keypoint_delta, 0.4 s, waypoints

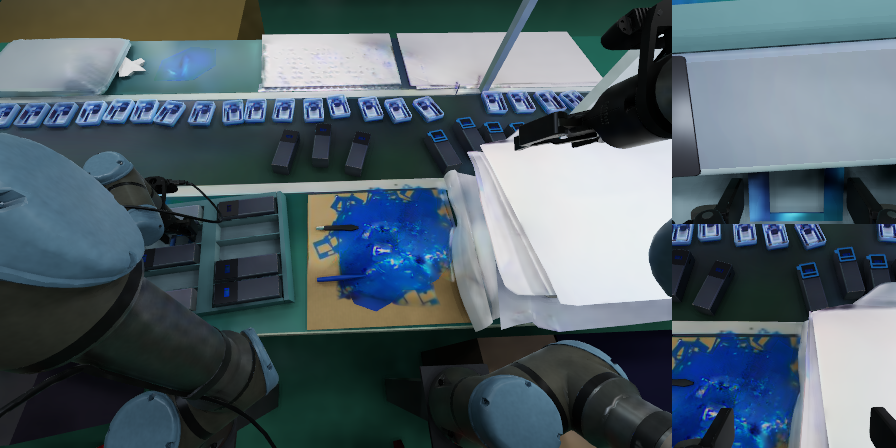R 330 322 319, -3 87 50, 100 -1 7, 88. L -439 737 343, 0 100 0, 100 0 10, 70. Camera 750, 1 88 47, 100 -1 0

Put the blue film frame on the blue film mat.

L500503500489500499510500501
